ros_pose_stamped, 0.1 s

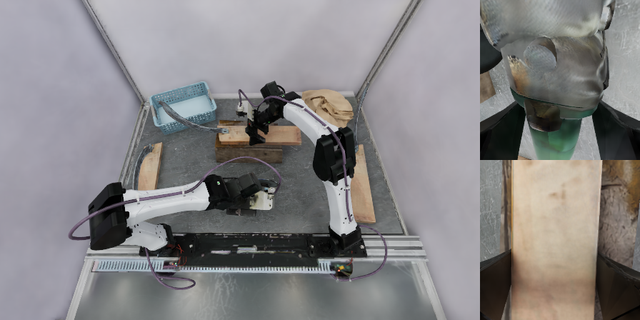R 427 -5 117, 2 70 -71, 100 -3 0, 80. L 160 45 99, 32 -30 -90, -94 4 -34, 67. Camera -113 13 855, 49 3 -87, 1 -100 -3
right_pose: {position: {x: 0.4268, y: -0.0048, z: 0.1171}, orientation: {x: -0.665, y: -0.643, z: -0.272, w: 0.266}}
right_gripper: {position: 0.0803}
left_pose: {position: {x: 0.1602, y: 0.0451, z: 0.0989}, orientation: {x: -0.657, y: 0.719, z: -0.225, w: 0.015}}
left_gripper: {position: 0.0670}

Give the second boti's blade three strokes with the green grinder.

right_pose: {position: {x: 0.4210, y: -0.0077, z: 0.1102}, orientation: {x: -0.661, y: -0.652, z: -0.259, w: 0.266}}
right_gripper: {position: 0.0399}
left_pose: {position: {x: 0.1578, y: 0.0399, z: 0.0858}, orientation: {x: -0.655, y: 0.717, z: -0.235, w: 0.044}}
left_gripper: {position: 0.0259}
